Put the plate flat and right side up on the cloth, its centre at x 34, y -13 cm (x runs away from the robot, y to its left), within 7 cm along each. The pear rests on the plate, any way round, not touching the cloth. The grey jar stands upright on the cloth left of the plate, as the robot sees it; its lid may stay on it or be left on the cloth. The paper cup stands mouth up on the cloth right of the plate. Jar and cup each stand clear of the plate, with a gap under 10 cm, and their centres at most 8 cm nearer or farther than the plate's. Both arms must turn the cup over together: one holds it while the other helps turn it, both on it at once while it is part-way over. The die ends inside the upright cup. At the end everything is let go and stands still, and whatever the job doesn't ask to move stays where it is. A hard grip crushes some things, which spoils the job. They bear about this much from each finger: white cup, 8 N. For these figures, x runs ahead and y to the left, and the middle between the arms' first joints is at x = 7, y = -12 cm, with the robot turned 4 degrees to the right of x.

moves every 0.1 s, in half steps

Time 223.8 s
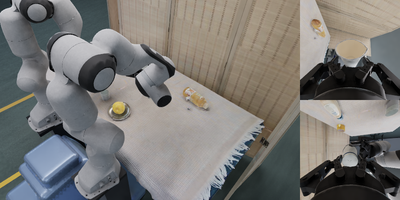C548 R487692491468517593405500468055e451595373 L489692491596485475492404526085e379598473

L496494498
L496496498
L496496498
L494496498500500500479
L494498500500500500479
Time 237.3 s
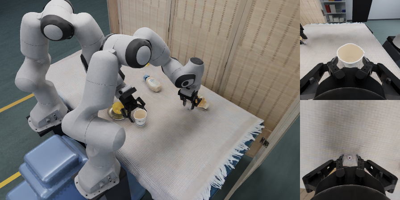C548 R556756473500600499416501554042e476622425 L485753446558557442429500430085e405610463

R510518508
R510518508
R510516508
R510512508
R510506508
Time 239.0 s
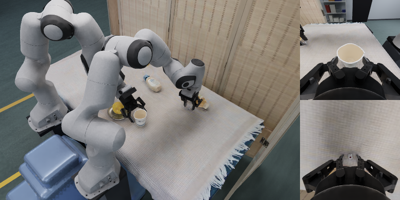C548 R557758474500600500416500555042e477624427 L485753446558557442429500430085e405610463

R496496500
R498496500
R498496500502500500471
R498498500502500500471
R498498500502500500473
R498498500500500500489
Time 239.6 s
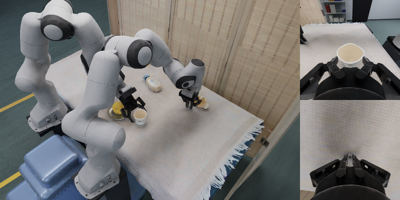C548 R557758474500600500416500555015e477624427 L485753446558557442429500430085e405610463

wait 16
R500494500 L498498502
R500490498 L496494504
R500478498 L492490510
R500468498 L485484513
R500446496 L475472521
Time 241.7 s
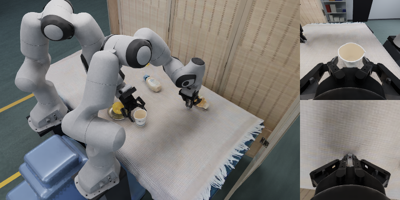C548 R557755475500600501416499555015e475622426 L484753447558557442430501429085e405610463

R498428494 L465460526
R485416487498498498500 L457442530
R471410483498496498500 L450428534
R437412471498492498500 L446412544498498506500
R410414460498490500500 L441400553499496512500
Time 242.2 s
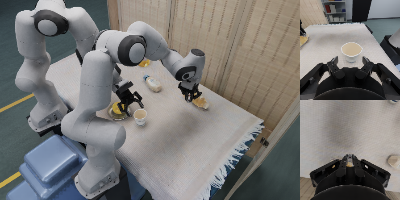C548 R554742474500600502414499552015e471615420 L480748452558558443429502430085e399606465

R374426446498486500500 L439394567505490524500
R351434437498482500500 L438392579513486533500
R337444432500480498500 L435386599522476547500
R333452432502480498500 L433384615527470557500
R335460434506480496500 L430388633535460564500e322468486
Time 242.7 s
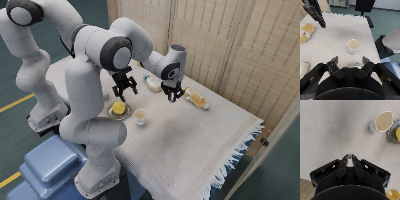C548 R525731462499600497408500538015e460600395 L470731467544576452435490425085e375597465

R339466437508480496500 L425392651543454568500e341480477
R349476441508480496500 L418400670555446575500e370488464
R356484447508480496500 L413404688564440581500e402494455
R370496454508482496500 L418414680567440575500e434496455
R384508459508484494500 L424422673565442569500e462498458
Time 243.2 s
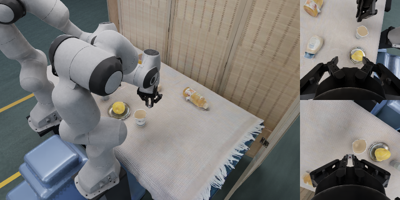C548 R497729451497600497403498525015e456595370 L461720485521594472452485414085e360594464

R415514466508490494500 L443434646556450553500e479500467
R441518475506494494500 L463448612544462536500
R475514487506498492500 L485466567527476519500
R500508498504502492500 L497480532516486509500
R514500507504504492500 L501488516512492503500
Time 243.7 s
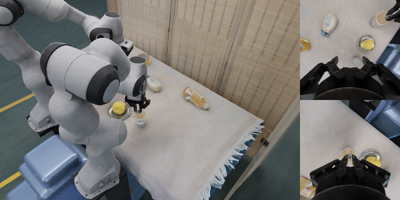C548 R482734445497600499402497517015e454595362 L453713502501600495472496404085e358594461

R522496511504504492500 L503490514510494502500
R524494511504504492500 L503490516510494500500
R524494511504504492500 L503490516510494500500
R524494509502504492500 L505488514508496500500
R522494509502504492500 L506490510506496498500
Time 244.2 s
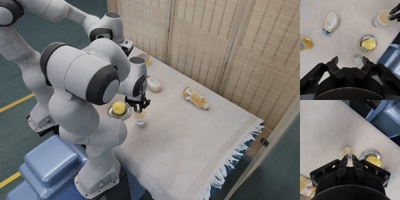C548 R482734445498600500402498517015e453595362 L453713504500600499474499403085e358594460

R520494507502504494500 L504492506
R514496507 L500496502
R510498504
R506498504
R504500504
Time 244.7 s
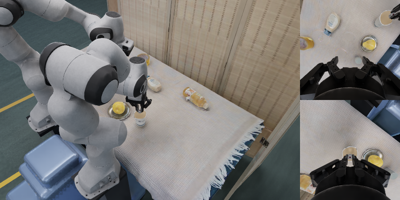C548 R484733446500600501402500519015e453595362 L453712504500600500475500403085e358594460

R502500504
R502500504
hold
hold
hold
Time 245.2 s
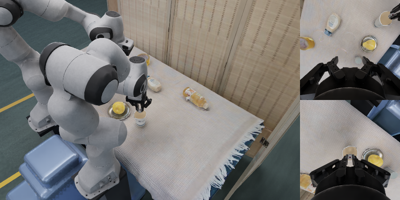C548 R484733446500600501402500519015e453595362 L453711504500600500475500403085e358594460

R500506500 L498504498
R500510500
R500518500
R500528500
R500540498
R500548498
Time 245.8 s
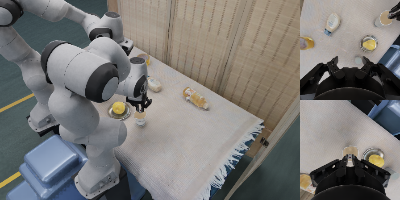C548 R485735447501600501402500519015e453595364 L453712504501600500475500403085e357594459

R498552496
R494550494
R492542494
R490536496
R488532495
